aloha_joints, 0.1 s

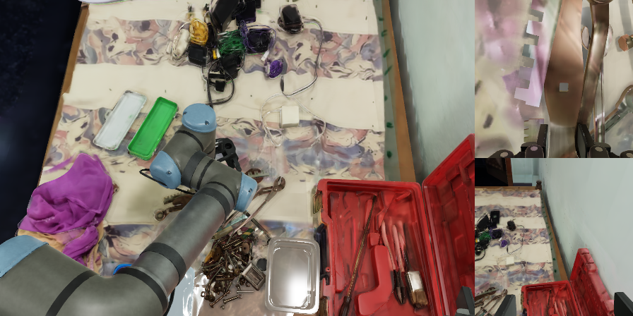R joints 68 -132 79 -91 -83 -12, 270 -235 730, 80 -20 -57, -17 -98 10, 88. L joints 65 -53 84 -109 -92 39, 627 145 33, -21 2 -98, -88 -44 18, 31. Camera 203 22 1160, 43 2 -90, 5 -100 0
[1.137, -0.919, 1.461, -1.903, -1.612, 0.687, 0.35, 1.191, -2.311, 1.384, -1.580, -1.448, -0.209, 1.00]

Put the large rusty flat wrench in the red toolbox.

[1.176, -0.870, 1.354, -1.778, -1.686, 0.734, 0.00, 1.191, -2.311, 1.384, -1.580, -1.448, -0.209, 1.00]
